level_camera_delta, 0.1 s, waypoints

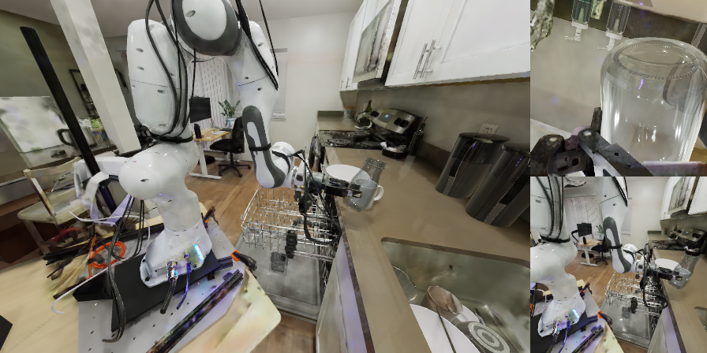R 306 283 459, 89 -1 -46, 45 24 86, 74. Camera 405, 0 45 89, 100 0 0

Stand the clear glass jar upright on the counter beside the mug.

R514519488509500486460
